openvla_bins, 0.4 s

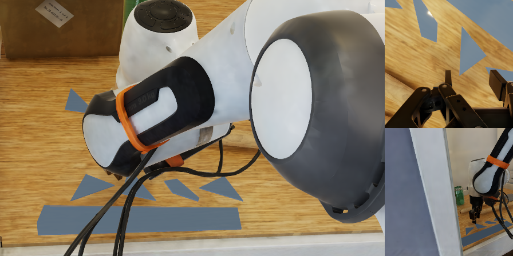R -97 58 1012, -18 56 81, -77 43 -47, 52. Camera 870, 14 -63 -77

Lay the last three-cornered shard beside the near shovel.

104 98 147 134 123 129 172
